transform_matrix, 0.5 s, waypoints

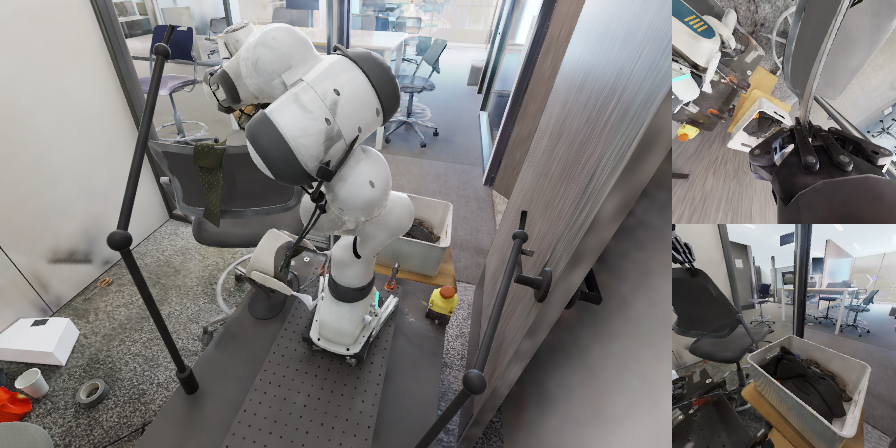R 258 314 502, 34 -8 -94, 68 70 19, 13. Camera -595 -167 926, 75 27 -61, 35 -94 1
matrix: -0.644 0.685 0.341 0.258 0.707 0.703 -0.077 0.314 -0.293 0.192 -0.937 0.502; gripper: 0.013

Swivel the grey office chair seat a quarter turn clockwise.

matrix: -0.625 0.721 0.299 0.241 0.732 0.675 -0.097 0.320 -0.272 0.158 -0.949 0.502; gripper: 0.000
